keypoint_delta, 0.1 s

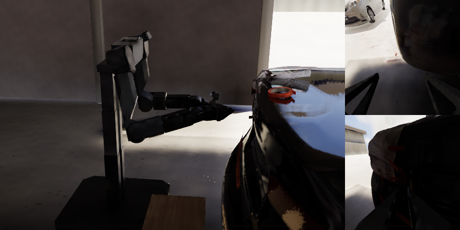R 292 655 1860, 96 0 29, 29 0 -96, 21. L 294 842 2303, 86 52 -2, -10 13 -99, 99. Base. Camera 1590, 0 34 94, 100 0 0

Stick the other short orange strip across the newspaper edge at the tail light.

done
